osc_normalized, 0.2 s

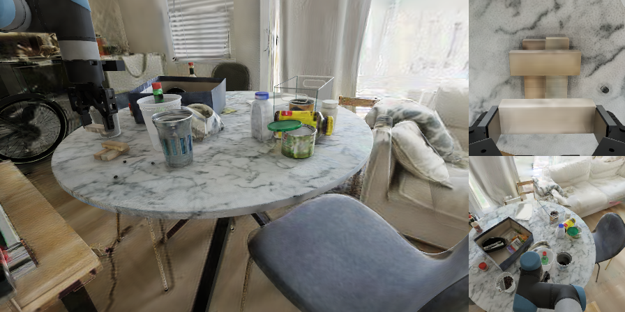R 316 -18 91, -10 -3 -99, 27 -96 0, 71. Camera 105 -648 273, 68 57 -46, 62 -78 -5

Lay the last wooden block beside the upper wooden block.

[-0.003, 0.000, -0.085, 0.000, 0.000, 0.000, 0.27]
